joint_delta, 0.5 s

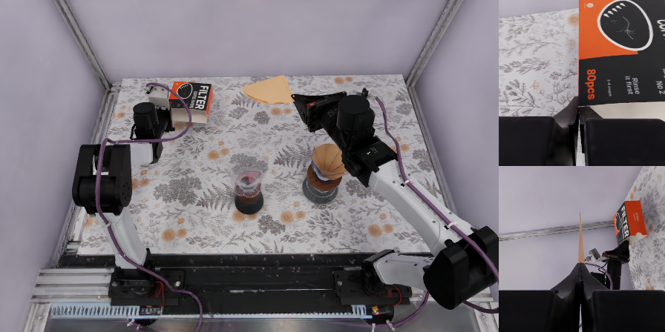R joints 25 71 59 1 4 91, 375 -98 337, 92 36 -18, -16 -7 -98, 0. L joints -1 110 57 35 3 5, 526 294 100, 95 -7 -30, -9 -99 -6, 2. Camera -181 9 953, 51 2 -86, 0 -100 -2

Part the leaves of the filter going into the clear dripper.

R500500500500500501500 L559614495655613524498
